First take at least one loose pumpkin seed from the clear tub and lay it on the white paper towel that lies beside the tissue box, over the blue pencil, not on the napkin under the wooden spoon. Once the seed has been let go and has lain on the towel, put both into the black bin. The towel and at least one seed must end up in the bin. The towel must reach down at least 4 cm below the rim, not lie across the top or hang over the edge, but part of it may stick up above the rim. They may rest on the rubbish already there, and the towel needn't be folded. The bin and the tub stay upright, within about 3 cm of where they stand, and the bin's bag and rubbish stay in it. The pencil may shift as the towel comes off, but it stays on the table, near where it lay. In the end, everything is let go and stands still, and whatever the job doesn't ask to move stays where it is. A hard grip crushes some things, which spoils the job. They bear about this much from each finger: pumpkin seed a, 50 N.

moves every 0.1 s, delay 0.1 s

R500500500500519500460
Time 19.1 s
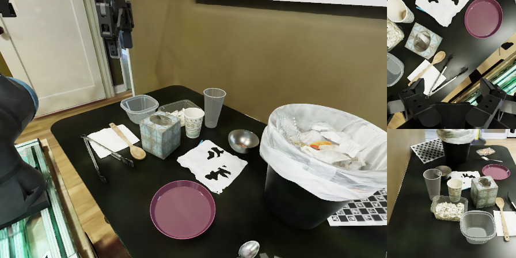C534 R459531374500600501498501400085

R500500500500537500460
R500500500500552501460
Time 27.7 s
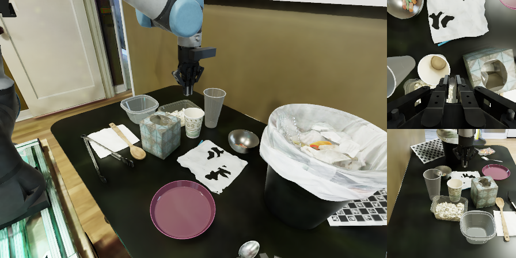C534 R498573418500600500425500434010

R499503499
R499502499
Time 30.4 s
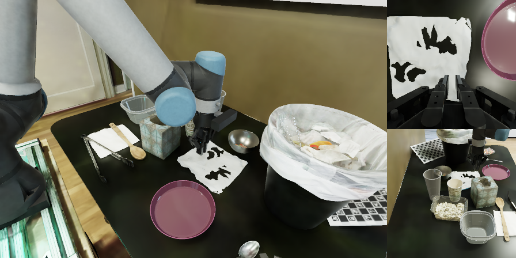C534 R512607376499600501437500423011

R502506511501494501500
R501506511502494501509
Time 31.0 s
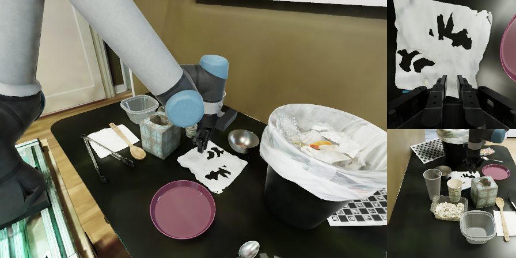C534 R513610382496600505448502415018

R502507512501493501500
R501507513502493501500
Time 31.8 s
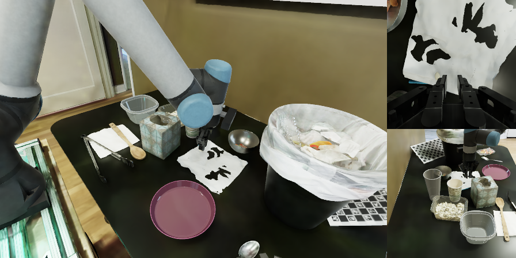C534 R514615391493599508463505407018

R500508509501494501500
R500507508501495501500
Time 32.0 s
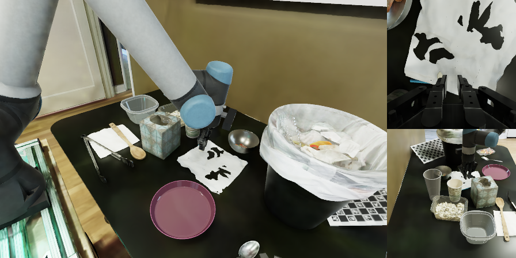C534 R515616393491599509467505406018

R500506507501495501500
R500505507501496501500
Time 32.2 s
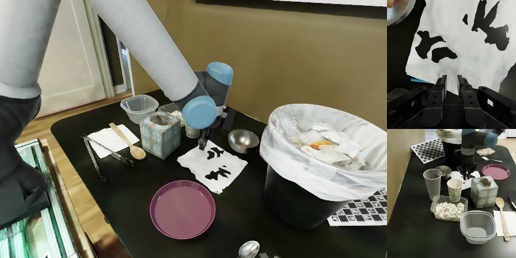C534 R515617394491599509470506405018

R500505506501497501500
R500505505501497501500
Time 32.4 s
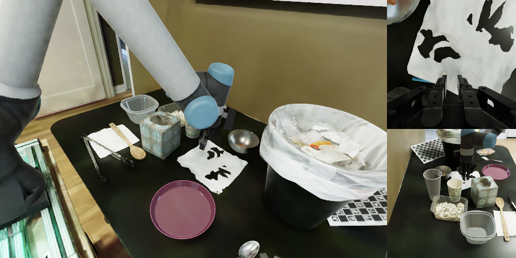C534 R515618395490599509472506404018

R500505504501497501500
R499505504501497500500
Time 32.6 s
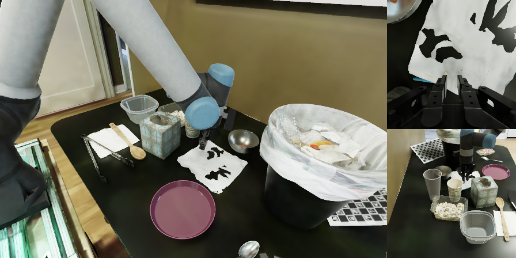C534 R515618396489599510473507404018

R499505503501497500500
R500505503
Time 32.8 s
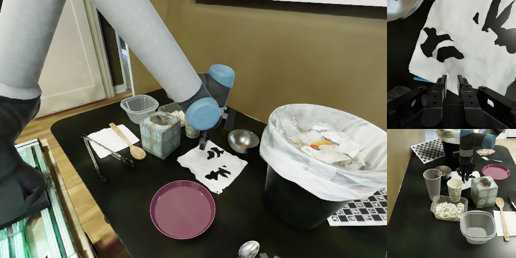C534 R515619397489599510475507404018

R500505503500498501500
R500504503500498501500
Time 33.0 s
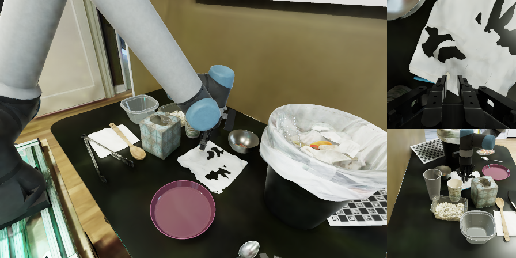C534 R515620397489599511476508403018

R499503502
R499503502501498500500
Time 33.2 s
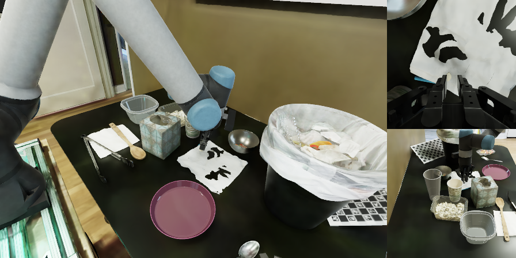C534 R515620398488599510477507403018

R499504502
R499504502501498501500
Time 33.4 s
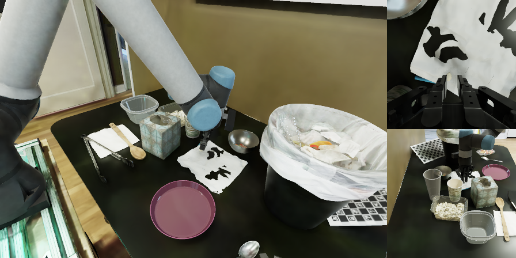C534 R515620398489599511478508403018

R499504502
R499504502500498501500
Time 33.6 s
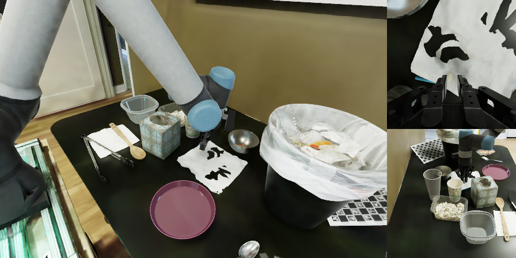C534 R515621398488599511479508403018

R499504502
R499504502500498500500
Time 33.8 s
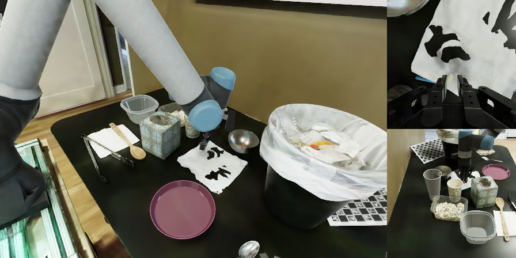C534 R515621399487599511480508402018

R500504502
R500504502501498500500
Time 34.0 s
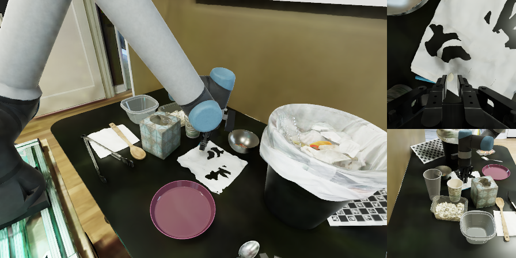C534 R515621399487599511480508402018

R500503501
R500501501
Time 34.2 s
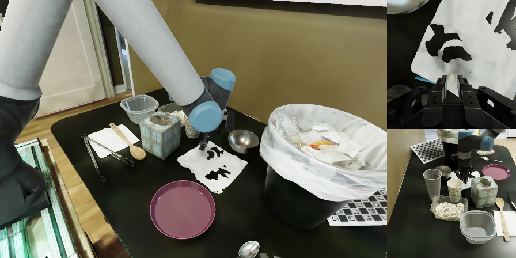C534 R515622399487599511481509402018

hold
hold
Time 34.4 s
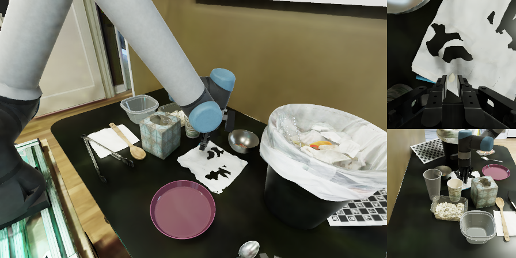C534 R515622399487598512482509402018

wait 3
R500502500499501500506
R500504500499501500506
R500504500499502500506
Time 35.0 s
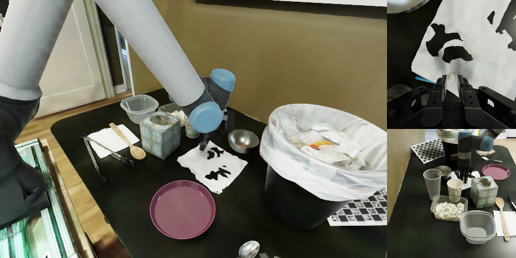C534 R515622399487599511481509402021

R500504501
R499503501500502501500
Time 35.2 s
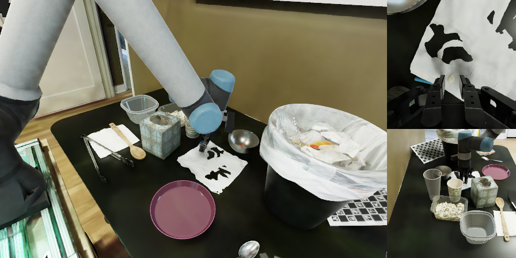C534 R515623399487599511480508402024

R499504501500502501500
R499503501
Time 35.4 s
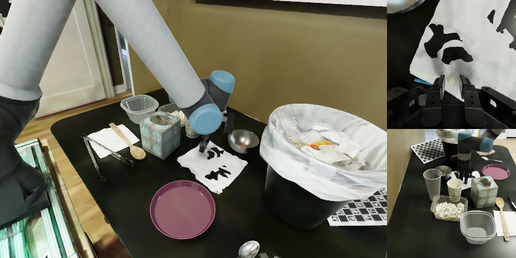C534 R515624399487599511479508402024

R500503500499502500500
R499502500
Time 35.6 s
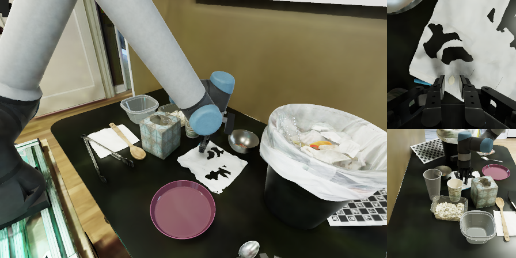C534 R515624400487598511478508403024

R499503500499502500500
R499503501
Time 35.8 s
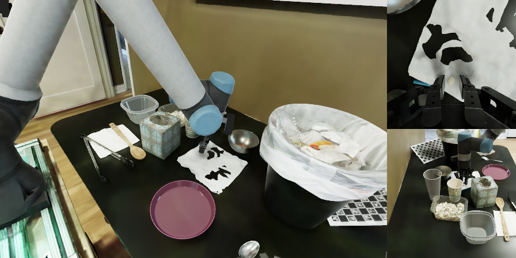C534 R515625399487599511477507403024

R499503501499502500500
R498503501
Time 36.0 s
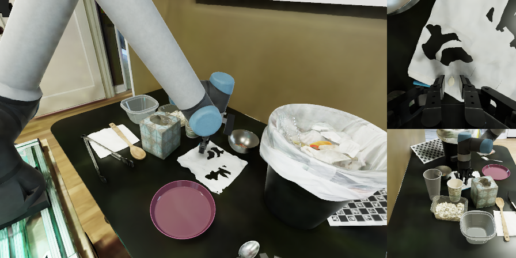C534 R515625400487599510477507403024

R499503501499502500500
R499503501
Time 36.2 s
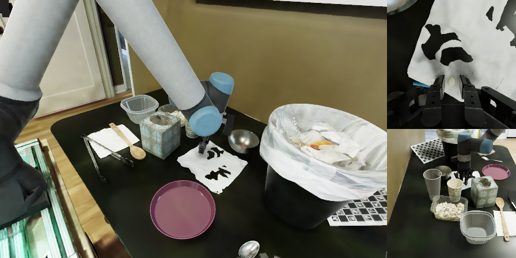C534 R515626400487599510476507403024

R499502501
hold
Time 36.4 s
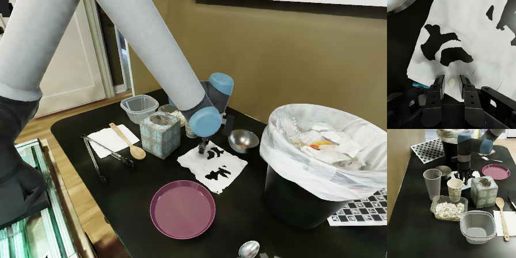C534 R515626400487599510475507403024

hold
hold
R499500500500501500476
